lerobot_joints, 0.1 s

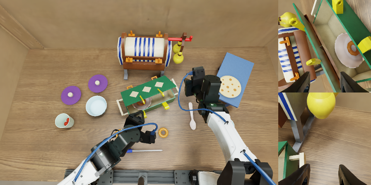R joints -2 93 58 -3 -10 -9, 460 -228 169, 78 16 -61, 21 -98 1, 33. L joints -49 66 47 -17 -18 78, 269 13 218, 72 -38 -58, -51 27 -82, 35. Camera 148 -5 869, 33 3 -94, 0 -100 -3
{"right_j1.pos": -1.7, "right_j2.pos": 92.8, "right_j3.pos": 57.6, "right_j4.pos": -3.1, "right_j5.pos": -10.5, "right_j6.pos": -8.9, "right_grip.pos": 36, "left_j1.pos": -48.9, "left_j2.pos": 65.5, "left_j3.pos": 47.0, "left_j4.pos": -17.3, "left_j5.pos": -18.1, "left_j6.pos": 77.7, "left_grip.pos": 38}

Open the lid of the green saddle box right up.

{"right_j1.pos": -0.8, "right_j2.pos": 92.2, "right_j3.pos": 53.4, "right_j4.pos": -0.8, "right_j5.pos": -15.0, "right_j6.pos": -12.7, "right_grip.pos": 29, "left_j1.pos": -49.1, "left_j2.pos": 65.8, "left_j3.pos": 46.2, "left_j4.pos": -17.2, "left_j5.pos": -21.0, "left_j6.pos": 74.4, "left_grip.pos": 37}
